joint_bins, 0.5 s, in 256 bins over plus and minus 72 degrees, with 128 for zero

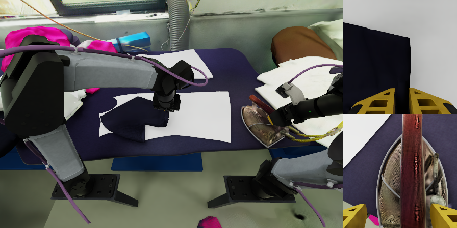R joints -41 76 51 -56 -28 -67, 230 -389 119, 41 26 -87, 48 -88 -4, 58. L joints -50 107 77 -45 -16 -38, 292 18 88, 37 -1 -93, -16 -99 -5, 8. Camera -84 -8 553, 59 2 -81, 1 -100 -1

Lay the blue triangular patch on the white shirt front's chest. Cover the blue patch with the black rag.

131 132 123 137 129 131 148 125 143 131 137 130 128 0
